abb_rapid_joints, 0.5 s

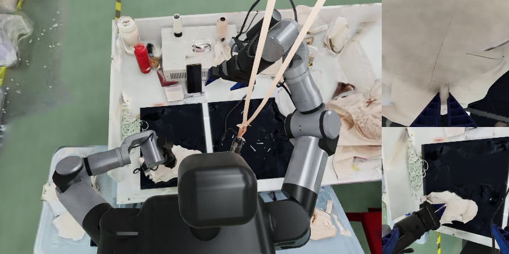R joints -92 -50 26 -70 -94 106 -44, 462 -100 421, 17 47 -86, 3 -88 -48, 103. L joints -56 55 -66 -116 56 69 -103, 339 100 54, 16 -15 -98, 87 48 6, 9. Camera -27 24 1214, 40 -2 -92, -8 -100 -2
T_ROB_R: MoveAbsJ [-91.7,-49.8,26.2,-69.6,-94.0,105.6,-44.2], vmax, fine, tool0;
T_ROB_R: g_MoveTo 103.4;
T_ROB_L: MoveAbsJ [-55.7,54.8,-65.6,-115.5,56.2,68.7,-103.4], vmax, fine, tool0;
T_ROB_L: g_MoveTo 9.3;

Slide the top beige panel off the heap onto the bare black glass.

T_ROB_L: MoveAbsJ [-56.2,55.3,-65.0,-116.1,57.1,69.4,-103.5], vmax, fine, tool0;
T_ROB_L: g_MoveTo 0.0;
